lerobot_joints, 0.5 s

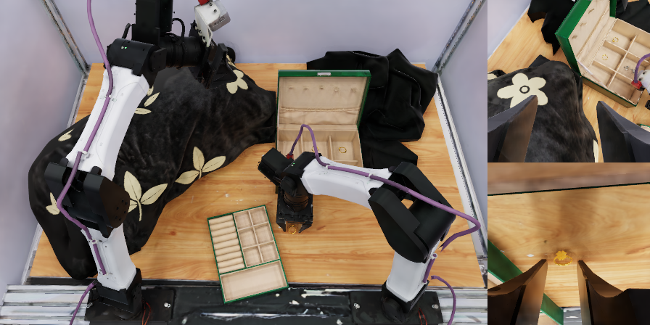R joints 46 104 64 -48 3 51, 193 -81 16, 6 -2 -100, -9 -100 1, 34. L joints -16 108 120 -45 43 24, 444 73 330, 40 -81 -42, -89 -45 1, 61. Camera -147 11 952, 49 3 -87, 1 -100 -3
{"right_j1.pos": 45.6, "right_j2.pos": 104.2, "right_j3.pos": 64.1, "right_j4.pos": -48.2, "right_j5.pos": 3.0, "right_j6.pos": 50.9, "right_grip.pos": 39, "left_j1.pos": -16.0, "left_j2.pos": 107.9, "left_j3.pos": 119.6, "left_j4.pos": -45.3, "left_j5.pos": 42.7, "left_j6.pos": 24.0, "left_grip.pos": 70}

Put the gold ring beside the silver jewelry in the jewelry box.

{"right_j1.pos": 45.4, "right_j2.pos": 105.0, "right_j3.pos": 63.0, "right_j4.pos": -45.9, "right_j5.pos": 2.7, "right_j6.pos": 50.3, "right_grip.pos": 17, "left_j1.pos": -16.0, "left_j2.pos": 107.9, "left_j3.pos": 119.6, "left_j4.pos": -45.3, "left_j5.pos": 42.7, "left_j6.pos": 24.0, "left_grip.pos": 70}
